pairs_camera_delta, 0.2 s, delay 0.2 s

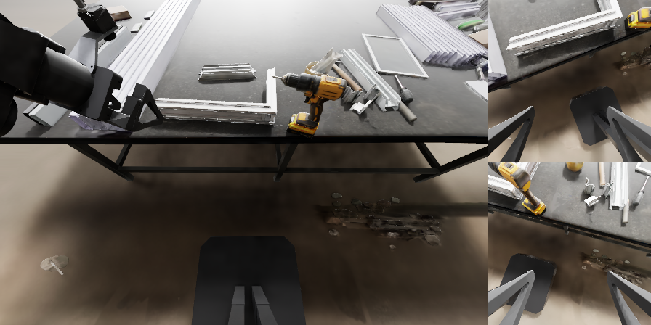R 488 -79 264, -14 -5 99, 96 -23 13, 99. L -203 -96 290, 17 5 98, 93 32 -18, 99. Base. Camera 481, 0 -50 -87

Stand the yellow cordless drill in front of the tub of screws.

R: position x=+0 y=+0 z=+0 | L: position x=+0 y=+0 z=+0 rotation rx=+0.0 ry=+0.1 rz=+0.0 | base forward=+20 left=+2 turn_left=+0.0
